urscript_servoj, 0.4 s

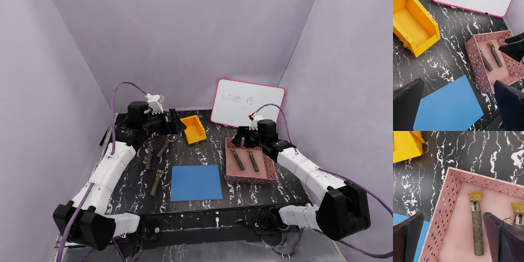R joints 13 74 51 -13 -7 14, 359 -191 169, 76 30 -57, 19 -95 -24, 76. L joints -15 75 76 -28 26 -20, 344 131 308, 68 -62 -39, -41 -77 49, 86. Camera -124 68 826, 64 -4 -76, -5 -100 1
servoj([0.2348, 1.2860, 0.8988, -0.2278, -0.1191, 0.2413]) # right
rq_move(31) # right
servoj([-0.2601, 1.3128, 1.3348, -0.4850, 0.4457, -0.3441]) # left
rq_move(0) # left

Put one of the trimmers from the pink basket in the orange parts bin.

servoj([0.2804, 1.3521, 0.8309, -0.2668, -0.0186, 0.1226]) # right
rq_move(127) # right
servoj([-0.3755, 1.4401, 1.5193, -0.6872, 0.3569, -0.4897]) # left
